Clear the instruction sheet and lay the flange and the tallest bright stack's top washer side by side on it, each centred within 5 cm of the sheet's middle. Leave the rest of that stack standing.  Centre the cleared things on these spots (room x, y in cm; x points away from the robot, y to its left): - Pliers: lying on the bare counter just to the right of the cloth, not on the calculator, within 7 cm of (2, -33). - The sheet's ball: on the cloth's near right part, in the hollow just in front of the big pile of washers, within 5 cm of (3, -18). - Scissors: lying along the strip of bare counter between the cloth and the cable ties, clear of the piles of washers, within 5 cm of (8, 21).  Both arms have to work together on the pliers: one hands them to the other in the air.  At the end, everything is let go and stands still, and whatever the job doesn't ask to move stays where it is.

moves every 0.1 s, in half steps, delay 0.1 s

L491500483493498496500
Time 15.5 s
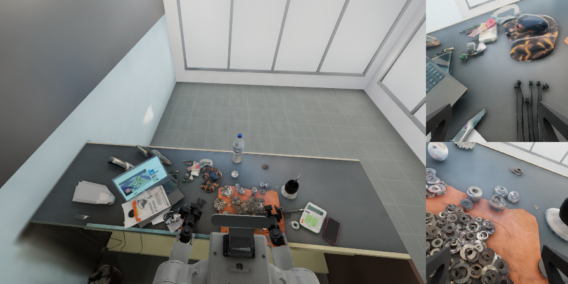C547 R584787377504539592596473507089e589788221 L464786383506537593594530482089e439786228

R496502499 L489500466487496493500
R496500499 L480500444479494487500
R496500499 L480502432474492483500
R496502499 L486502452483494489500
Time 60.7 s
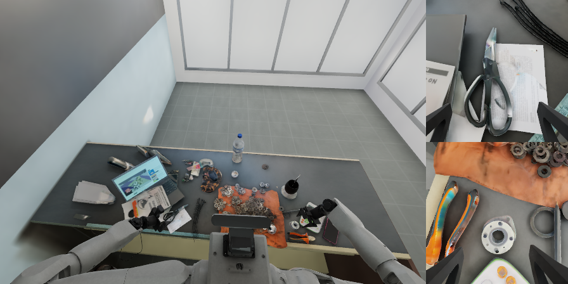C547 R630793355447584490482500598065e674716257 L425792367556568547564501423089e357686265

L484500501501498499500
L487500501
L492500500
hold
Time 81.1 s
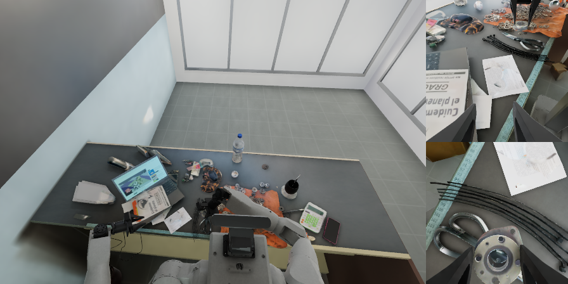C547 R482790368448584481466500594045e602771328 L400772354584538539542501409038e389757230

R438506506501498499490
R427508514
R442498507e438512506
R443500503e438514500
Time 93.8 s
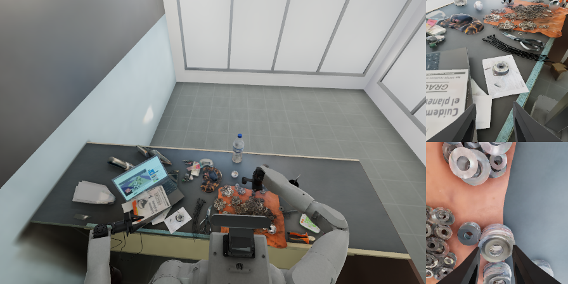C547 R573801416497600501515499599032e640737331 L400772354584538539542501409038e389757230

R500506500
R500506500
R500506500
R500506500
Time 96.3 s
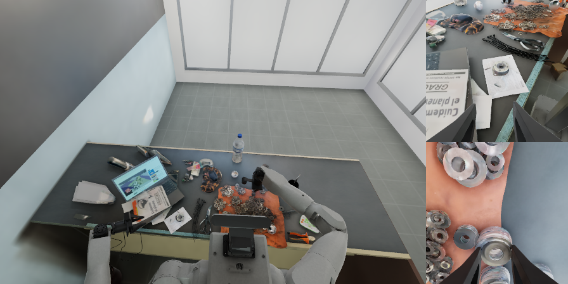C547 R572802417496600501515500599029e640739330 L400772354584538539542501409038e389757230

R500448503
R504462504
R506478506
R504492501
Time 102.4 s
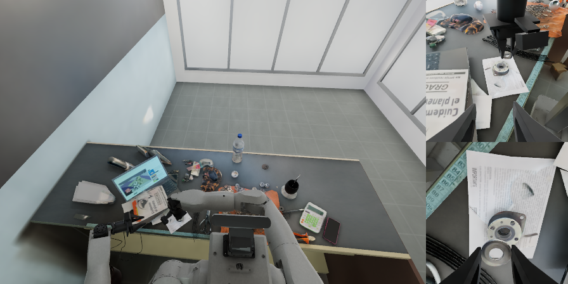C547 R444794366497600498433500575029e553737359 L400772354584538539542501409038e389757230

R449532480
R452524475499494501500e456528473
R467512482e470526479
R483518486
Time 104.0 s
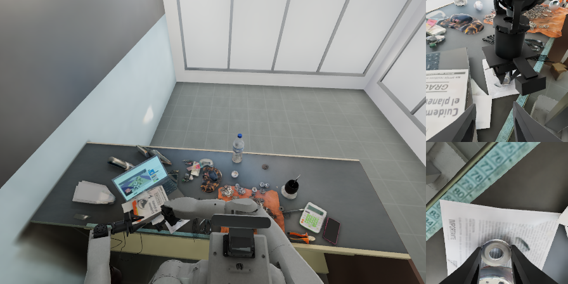C547 R434807363498600498431500572029e543747351 L400772354584538539542501409038e389757230

hold
hold
hold
R500500500500500500516
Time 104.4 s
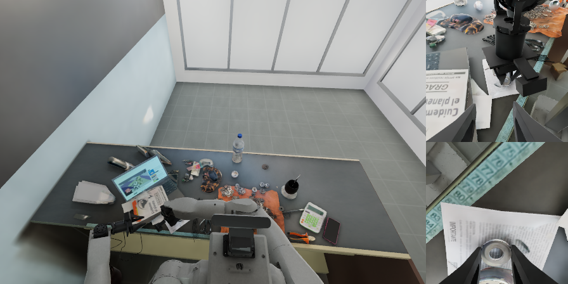C547 R434807362497600498430500572029e543747351 L400772354584538539542501409038e389757230

R500500500500500500516
R500500500500500500511
hold
hold
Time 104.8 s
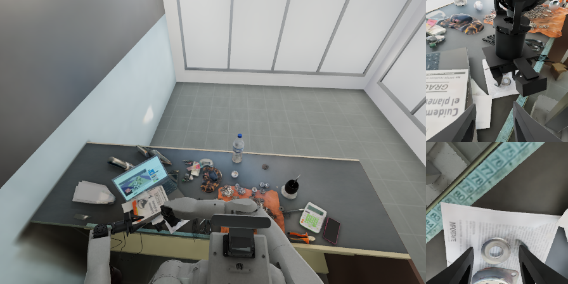C547 R434807362497600498430500572044e543747351 L400772354584538539542501409038e389757230

hold
R500480500
R500460500
R501428501
R500404506
R499412507
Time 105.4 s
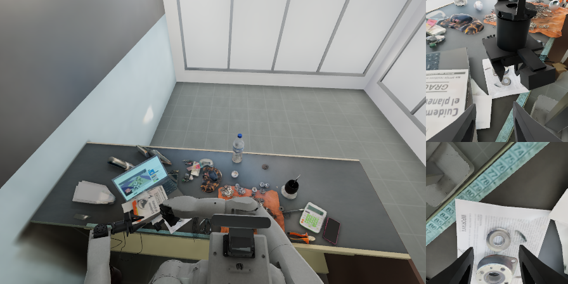C547 R434799361498600497430501572044e543744353 L400772354584538539542501409038e389757230

R500432508
R503466503
R503490497
hold
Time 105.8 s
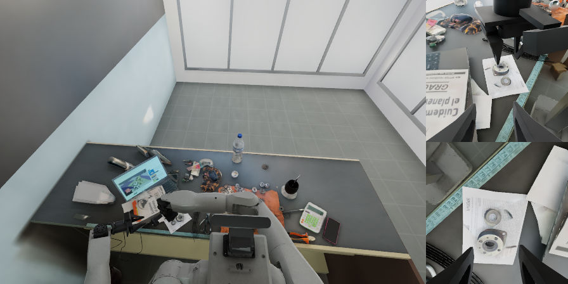C547 R433786363496600498430499572044e543737356 L400772354584538539542501409038e389757230

hold
hold
hold
hold
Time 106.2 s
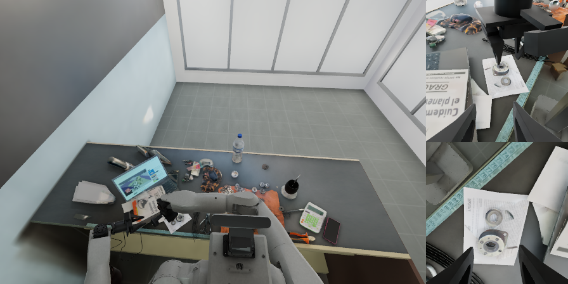C547 R433787362497600498430499572044e543737356 L400772354584538539542501409038e389757230

hold
hold
hold
hold
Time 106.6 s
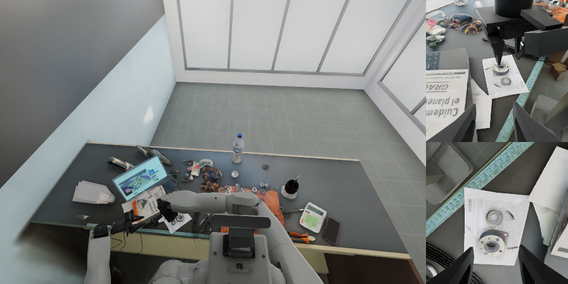C547 R433787362497600498430499572044e543737356 L400772354584538539542501409038e389757230

hold
hold
hold
hold
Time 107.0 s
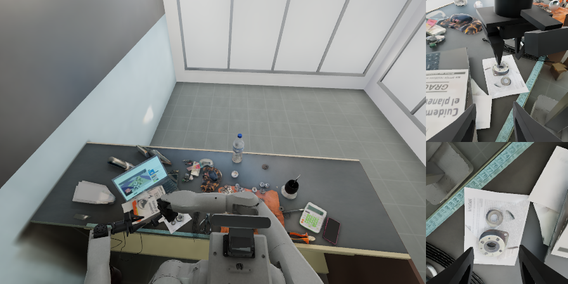C547 R433787362497600498430499572044e543737356 L400772354584538539542501409038e389757230

done
